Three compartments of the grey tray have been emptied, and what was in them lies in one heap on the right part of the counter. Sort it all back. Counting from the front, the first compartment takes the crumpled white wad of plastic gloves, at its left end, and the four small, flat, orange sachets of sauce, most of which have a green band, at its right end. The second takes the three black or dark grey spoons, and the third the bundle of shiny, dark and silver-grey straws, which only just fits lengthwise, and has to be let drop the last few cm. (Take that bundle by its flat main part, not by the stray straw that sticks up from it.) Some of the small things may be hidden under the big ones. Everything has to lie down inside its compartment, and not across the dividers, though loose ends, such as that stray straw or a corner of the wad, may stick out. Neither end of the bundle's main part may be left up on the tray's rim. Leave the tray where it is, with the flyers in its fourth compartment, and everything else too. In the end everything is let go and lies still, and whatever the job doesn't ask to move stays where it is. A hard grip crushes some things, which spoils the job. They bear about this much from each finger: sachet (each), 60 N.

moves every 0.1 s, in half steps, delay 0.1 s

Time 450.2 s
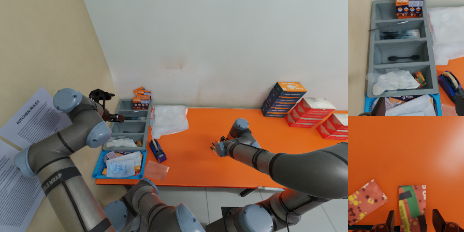C548 R595739376500600500560500420054 L424642368504589546600498495088

R498518498
R498512498
R498508498
R498506498500500500460
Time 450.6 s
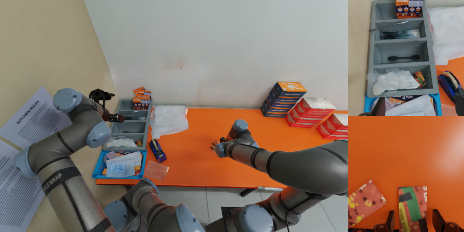C548 R595741376500600500560500420054 L424642368504589546600498495088

R498504498500500500460
R498502498500500500460
hold
R498500500500500500460
